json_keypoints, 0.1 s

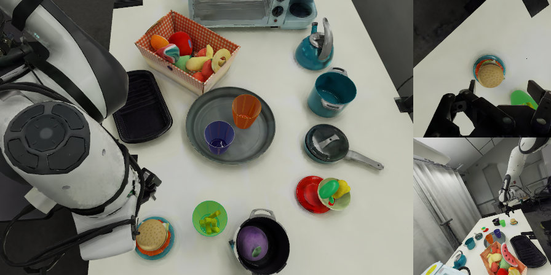R 428 -349 141, -1 -1 -100, 63 78 -2, 88. Camera 559 -465 692, 4 45 -89, 100 -9 0
{"arm": {"points": [429.1, -347.0, 261.4, 393.9, -390.9, 142.4, 461.5, -306.4, 140.4]}}

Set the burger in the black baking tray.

{"arm": {"points": [439.1, -373.1, 245.1, 403.4, -414.7, 125.4, 473.2, -332.0, 124.8]}}
